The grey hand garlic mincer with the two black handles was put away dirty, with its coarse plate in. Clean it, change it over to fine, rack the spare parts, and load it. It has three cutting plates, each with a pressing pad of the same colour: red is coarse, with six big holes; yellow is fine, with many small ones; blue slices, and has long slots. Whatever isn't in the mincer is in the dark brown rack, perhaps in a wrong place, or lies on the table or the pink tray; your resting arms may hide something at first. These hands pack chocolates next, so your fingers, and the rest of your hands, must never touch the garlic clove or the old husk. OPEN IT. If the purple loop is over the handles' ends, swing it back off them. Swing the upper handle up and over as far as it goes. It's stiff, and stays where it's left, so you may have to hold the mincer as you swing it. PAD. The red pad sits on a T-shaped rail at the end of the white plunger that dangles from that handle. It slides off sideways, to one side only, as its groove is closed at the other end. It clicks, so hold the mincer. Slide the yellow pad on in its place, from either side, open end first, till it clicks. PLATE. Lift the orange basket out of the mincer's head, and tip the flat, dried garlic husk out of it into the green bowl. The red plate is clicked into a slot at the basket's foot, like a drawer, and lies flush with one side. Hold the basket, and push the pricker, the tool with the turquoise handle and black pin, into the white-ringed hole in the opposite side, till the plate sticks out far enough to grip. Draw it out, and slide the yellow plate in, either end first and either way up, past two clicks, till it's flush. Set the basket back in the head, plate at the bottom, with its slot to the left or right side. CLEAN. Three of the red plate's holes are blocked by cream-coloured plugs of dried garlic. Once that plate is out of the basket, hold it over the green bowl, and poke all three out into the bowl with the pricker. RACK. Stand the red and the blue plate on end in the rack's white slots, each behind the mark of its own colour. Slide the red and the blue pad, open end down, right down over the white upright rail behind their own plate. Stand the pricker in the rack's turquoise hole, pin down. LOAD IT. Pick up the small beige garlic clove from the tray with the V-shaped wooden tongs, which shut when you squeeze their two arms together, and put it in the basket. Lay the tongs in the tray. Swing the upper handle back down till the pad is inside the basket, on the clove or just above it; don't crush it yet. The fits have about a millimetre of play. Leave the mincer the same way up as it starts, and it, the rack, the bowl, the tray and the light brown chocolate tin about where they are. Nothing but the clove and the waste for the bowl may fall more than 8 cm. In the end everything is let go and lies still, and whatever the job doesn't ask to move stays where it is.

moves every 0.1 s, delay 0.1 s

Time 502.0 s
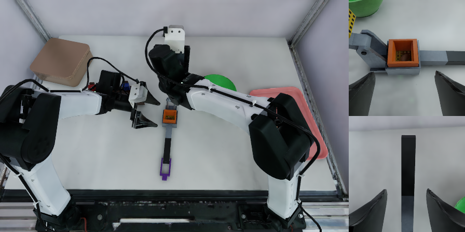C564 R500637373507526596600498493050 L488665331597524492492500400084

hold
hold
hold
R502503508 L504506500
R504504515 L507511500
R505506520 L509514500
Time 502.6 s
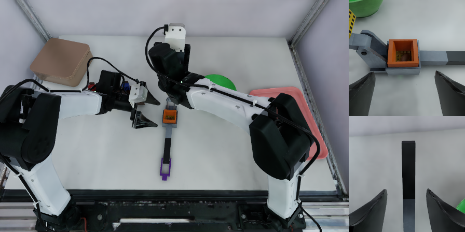C564 R499635374508525597600500492050 L488666331597524492492500400084

R504509516 L506513500
R504511515 L504513500
R501510512498498498500 L503512500
R498508512498497498500 L503513499
R499509511498497498500 L503515497497498501500
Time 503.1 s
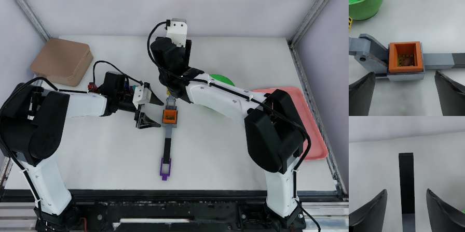C564 R500635379510524597599502490050 L491668331597522491490503401084

R500510511498497498500 L502515497497498502500
R501511511498497497500 L502515497497498502500
R501510510498497497500 L502514497497498502500
R500508507498497497500 L501511497498497502500
R499507505498497497500 L499509498498497502500
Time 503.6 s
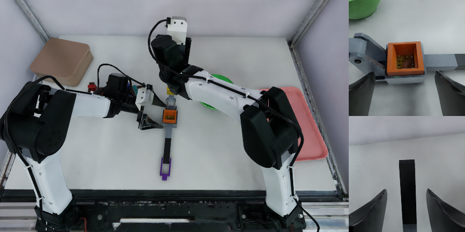C564 R501637382510524597599502490050 L493671331597522490489502401084

R499505503498497498500 L498508498498497502500
R499506502498497497500 L498508498498497502500
R500508502498497497500 L498508498498497502500
R500508502497497497500 L498507498498498502500
R500508502498497497500 L499505499
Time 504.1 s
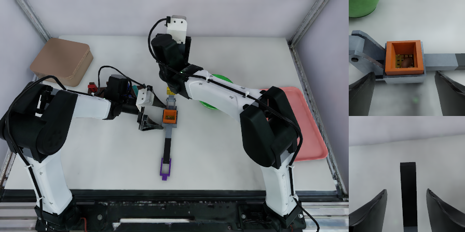C564 R500636383509524597600502490050 L493672331597523491491501400084

R501507501498498498500 L499503500
R500504500 L499502499
R500502499
R500502499
R500501499
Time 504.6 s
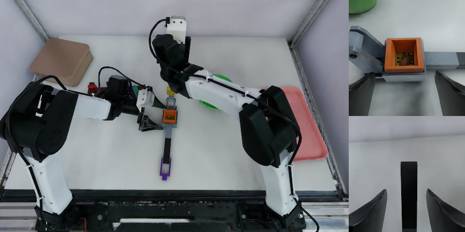C564 R500638384507525597600500493050 L492673331597523492492500400084

R501501499
R500501499
R501501499
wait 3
R500500499500501500463 L500500499500500500460
R500500499500501500463 L500500500500500500460
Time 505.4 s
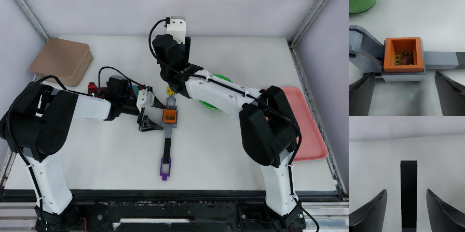C564 R501638384507526596600499493045 L492673331597524492492500400078

R500500500500501500475 L500500500500500500471
R501500500500501500494 L500499500500500500487
R501500500500501500494 L500499500500500500487
R500500500500500500494 L500499500500500500487
R499486488496500500504
R498472476492500501500
R497461460488500501500
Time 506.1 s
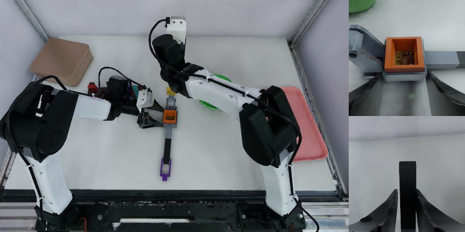C564 R501638383508527596600499492020 L492673330597524492492500400058

R497450446486499501500
R495449437486499501500 L500499502
R495456435486499501500 L500499502
R496468441488499502500 L500499503
R497478443488499503500 L500499502
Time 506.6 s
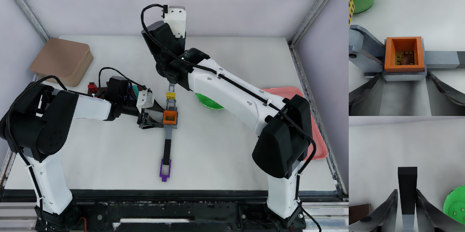C564 R500626369509541591600498491020 L492673330597523491491500400058

R497482441487499503500 L500499503
R497485441487499503500 L500499503
R496491438487499502500 L500499503
R497496437487499503500 L500499502
R497500438487499503500 L500499502
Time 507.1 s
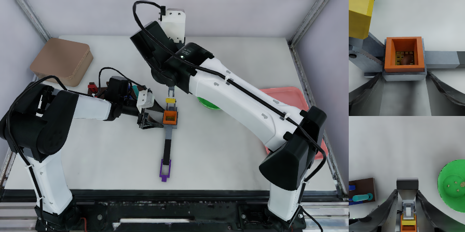C564 R498620354509551586600498491020 L492673330597523491491500400058

R497506438486499503500 L500499502
R497511439486499503500 L500499502
R498513441486499503500 L500499502
R498519441486499503500 L500500502
R498524440485499504500 L500499502
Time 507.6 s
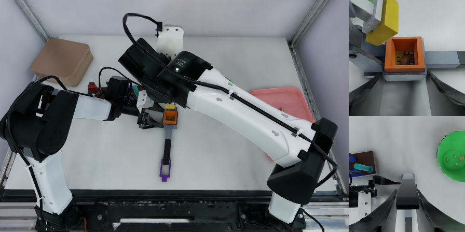C564 R496621336509559580600497491020 L493673330597523491491500400058

R499526443485499504500
R499531444485499503500
R498534446484500503500
R498536448484500503500
R498540450484500503500
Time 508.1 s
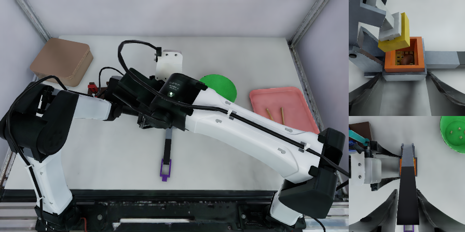C564 R495628321508567574600498492020 L493673330597524492492500400058

R499543452484500504500
R499537460486500503500
R499533467488500503500
R499529472490500503500
R499532471490500503500
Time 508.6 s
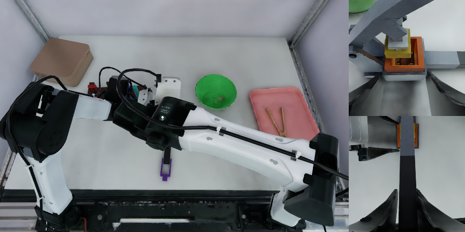C564 R495640308507576564600497492020 L493673331597524492492500400058

R499533471490500503500
R499532473491500504500
R499531474491500503500
R499523478492500503500
R499520479492500503500
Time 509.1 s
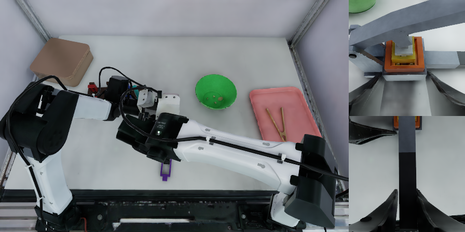C564 R494651302507580559600498492020 L493673331597524492492500400058

R499520479492500503500
R499523479491500503500
R499521479491500503500
R499517481492500502500
R500517481492500502500
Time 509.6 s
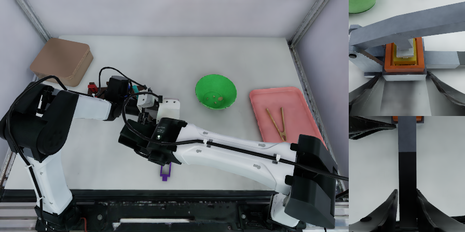C564 R494655301506582557600498492020 L493673330597524492492500400058

R500518481492500502500
R500520480492500502500
R499521480492500502500
R499519480492500501500
R500517481492500501500
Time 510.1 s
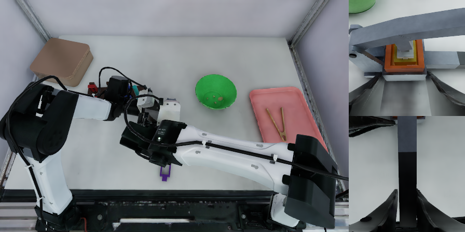C564 R494658300505583556600499492020 L493673330597524492492500400058

R500515481492500501500
R500515481492500501500
R500515482492500501500
R500515482492500501500
R500513483493500501500
R500509484493499500500
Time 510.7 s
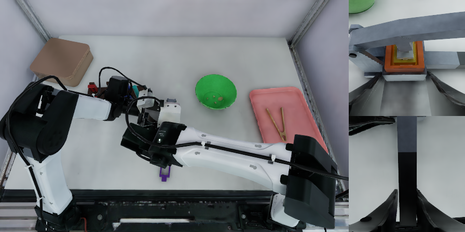C564 R494660299505583555600500491020 L493673330597524491491500400058

R501506486494499499500 L500500502
R500504488495498499500 L500500503
R501503489496498499500 L500500503
R501503490496498499500 L500500503
R501503490496498499500 L500500503
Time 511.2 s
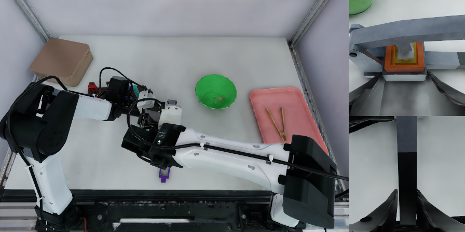C564 R494661298505584554599501490020 L493673329597523490490500400058

R501502490496497499500 L499500503
R500502490496497499500 L499500503
R500505492496497499500 L499500503
R501507494496498499500 L499500503
R500509496496498499500 L499500504
R500510497496498499500 L499500503
R500511499496498499500 L499500503
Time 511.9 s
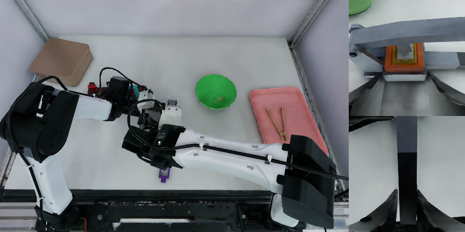C564 R494662298505585553599501490020 L493673329597523490490500400058

R500511501497498499500 L499500503
R500509501497498499500 L500500503
R500506501497498499500 L500500502
R500503501498498500500 L500500502
R500502501498498500500 L500500502
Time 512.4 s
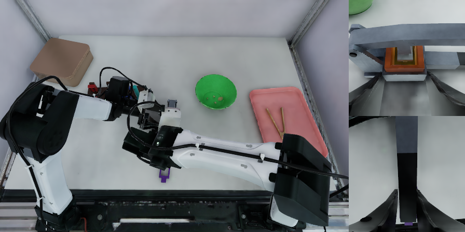C564 R494665298506585552599500490020 L493673329597523490490499400058

R500501501498498500500
R499501501498498500500
hold
hold
hold
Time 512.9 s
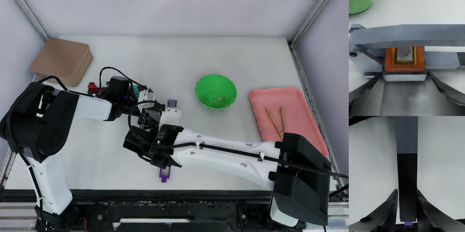C564 R494665298505586551600500490020 L493673329597524491491499400058

hold
hold
hold
R499499500500499500514
R499499500500499500512
R499498502501499500532
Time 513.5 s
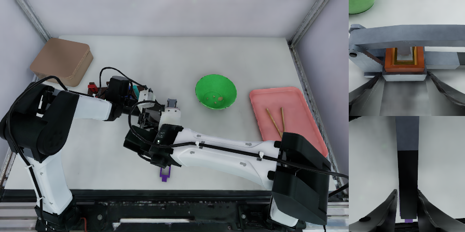C564 R494666296504588548600500492027 L493673330597524492492500400058

R502495509505501499522 L500500496
R504494512507502499515 L500500495
R504494512507502499500 L500500495
R504495512507502499500 L500500495
R504495511506502499500 L500500495
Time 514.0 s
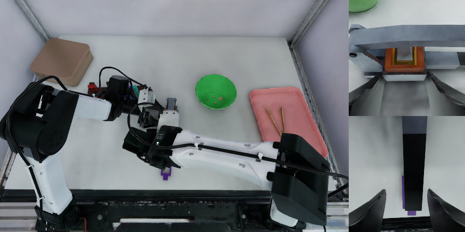C564 R493667296503588547600500493053 L493673331597525494493500400058

R503496508504502499500 L500500495
R502497504 L500500496
R501490496 L501500496500502499514
R500482488500500500500 L501500496499502499512
R501473483 L501500496499501499523
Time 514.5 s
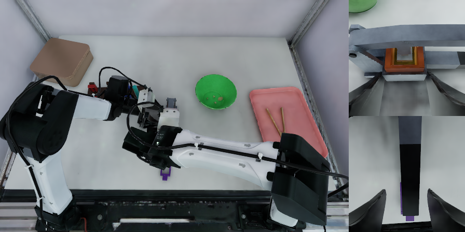C564 R494666297505586550600499492053 L493673331597524493492501400064

R499464479 L501500494497501500513
R501461481 L501500495496501500509
R507463485 L501500495496500500500
R519471491 L495496497497500500500
R527476496 L489491499
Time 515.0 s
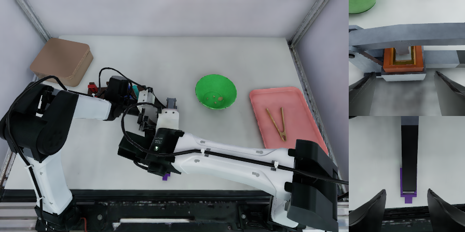C564 R494658292504586551600499494053 L492673331597524492492502400081

R536477498 L486484499
R546480499 L486475500
R552483499498501498500 L491468498
R552484499497500498500 L495468494
R551486497497499497500 L496472490
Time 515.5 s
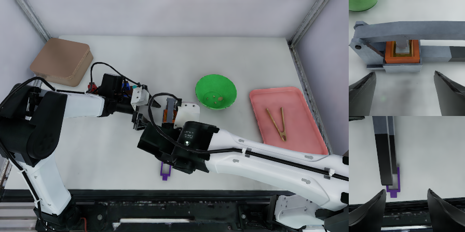C564 R506648294503585553600503491053 L488668330597525493492500400081

R550487496496498497500 L496474486
R549488494496497497500 L496475482
R542491492495497497500 L497478481
R527497490494496497500 L491481479496498500500
R513503489494496497500 L486483478495496500500
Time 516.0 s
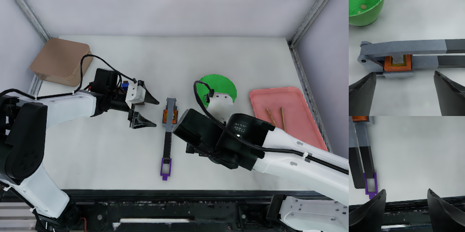C564 R523641296504583555599503489053 L487658327597524493492505400081

R506508488493496497500 L479482475494493501500
R504509489493497498500 L474479475494490501500
R503509489493498499500 L472477475494488501500
R503508489494498499500 L471480475494487501500
R503507491495499499500 L479491482493489502500
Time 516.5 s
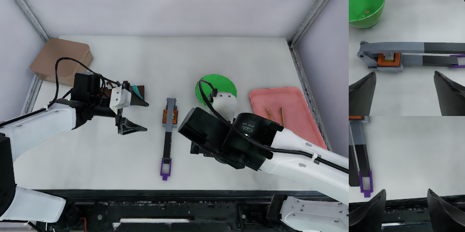C564 R525641295504584554600501492053 L479648319597522501500507400081

R502503494496499500500 L488501489492492503500
R500501497 L495509495491495503500
L496514496490495503500
L493511495491494503500
L491508494492493503500
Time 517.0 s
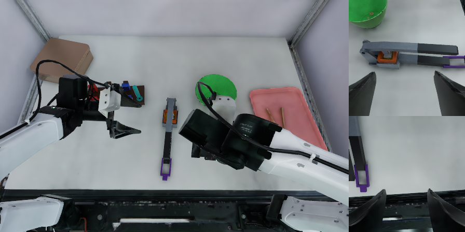C564 R525642293503587549600500493053 L475643316598521506505506400081

R501499502 L483500491493489503500
L479495488494487503500
L480497489494487503500
L486503493493490503500
L492510496491493503500
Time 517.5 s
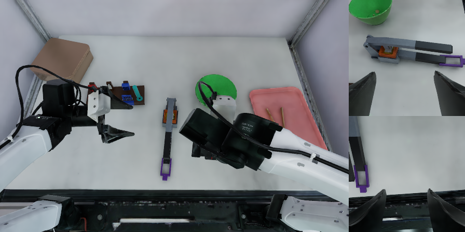C564 R526642293504587549600500493053 L470639312597521514513508401081

L495515498490494503500
L495515498491494502500
L494513498492494502500
L493510499493493502500
L489505499495490502500
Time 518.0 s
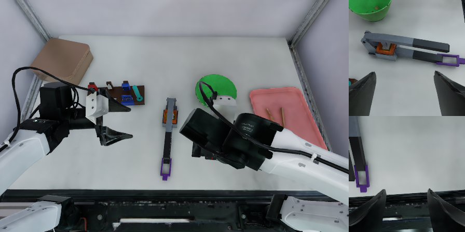C564 R526642293503587550600500493053 L469640311596522516516504401081

L487504497495488502500
L485505497495487502500
L487505500495488501500
L488506501494488501500
L488508502494489501500
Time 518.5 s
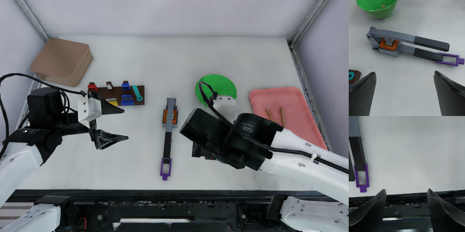C564 R526642293503587550600500493053 L465638309595521524524505403081

L488506502495489501500
L489505503496490501500
L492507502495491501500
L495509503495493501500
L496510504495494501500
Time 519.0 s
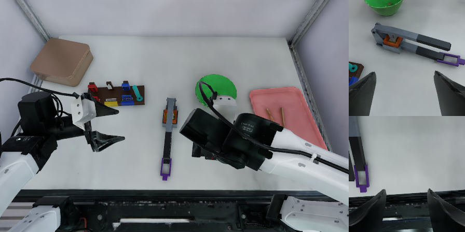C564 R526642293503587549600500493053 L462637308593521530530504405081

L496509505495495501500
L496509505496495502500
L497508504496495501500
L498507503497497501500
L499504502
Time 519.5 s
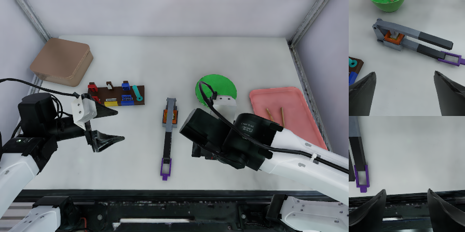C564 R526642293503587550600500493053 L462639309592523533534501406081

hold
hold
L501498501
L501498500
L501498500
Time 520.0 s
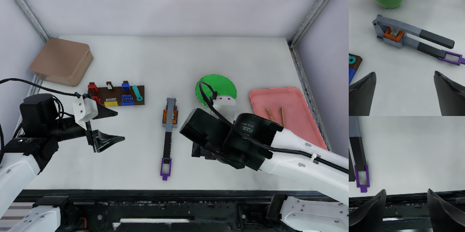C564 R526642293503587550600500493053 L461640309591524534535499406081

L501498500
L501498500
L501498500
L500498500
L500498500
L500498500
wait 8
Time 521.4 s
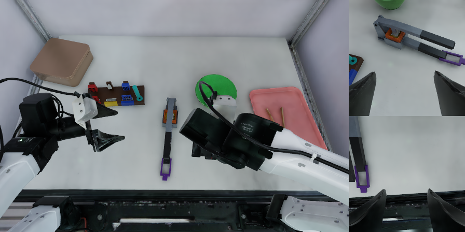C564 R526642293503587550600500493053 L461639309591524534535500406081

hold
hold
hold
hold
hold
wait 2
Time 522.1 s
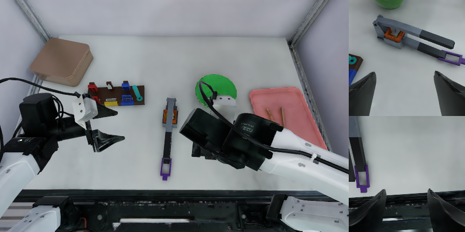C564 R526642293503587550600500493053 L461639309591524534535500406081

hold
hold
hold
hold
hold
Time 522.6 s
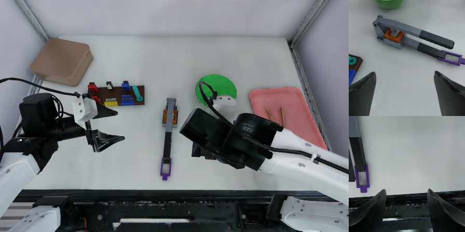C564 R526642293503587550600500493053 L461639309591524533535500406081

done
